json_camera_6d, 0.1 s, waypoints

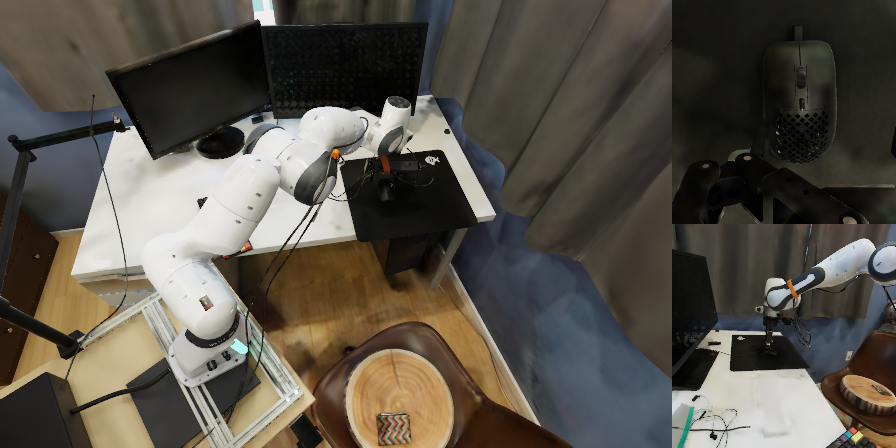R 177 -163 1311, -1 56 83, -100 1 -3, 88. Camera 1039, 0 -58 -81
{"arm": {"position": [0.177, -0.163, 1.311], "rotation": [0.024, 0.828, -0.560, -1.000, 0.012, -0.025], "gripper": 0.088}}

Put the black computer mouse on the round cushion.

{"arm": {"position": [0.186, -0.158, 1.313], "rotation": [0.011, 0.813, -0.582, -1.000, 0.008, -0.008], "gripper": 0.088}}
